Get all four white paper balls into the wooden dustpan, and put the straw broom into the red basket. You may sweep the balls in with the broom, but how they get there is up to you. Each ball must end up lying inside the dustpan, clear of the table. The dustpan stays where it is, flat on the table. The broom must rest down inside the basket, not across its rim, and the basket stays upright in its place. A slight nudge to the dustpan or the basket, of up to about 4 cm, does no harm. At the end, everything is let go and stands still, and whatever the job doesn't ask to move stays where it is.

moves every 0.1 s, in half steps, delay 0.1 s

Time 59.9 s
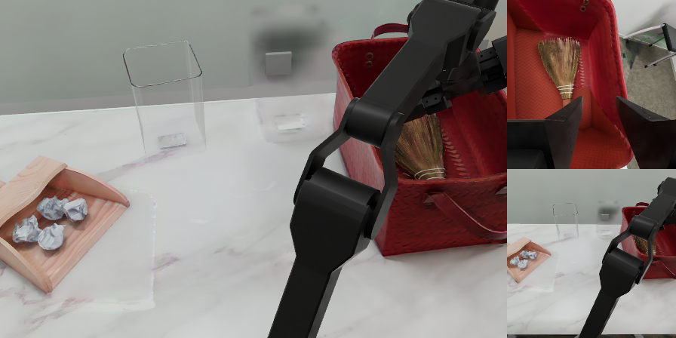C542 R575636439540576552589454499040

hold
hold
hold
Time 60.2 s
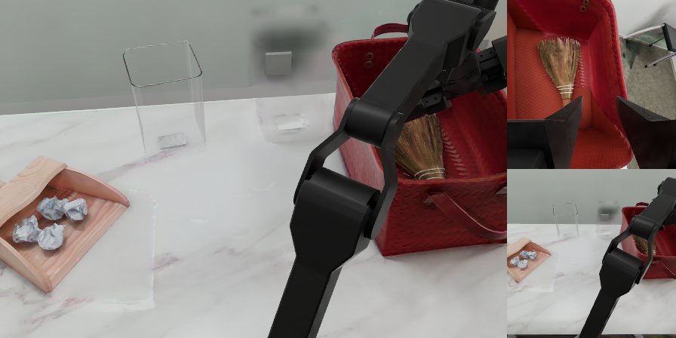C542 R575636439540576552589454499040

done
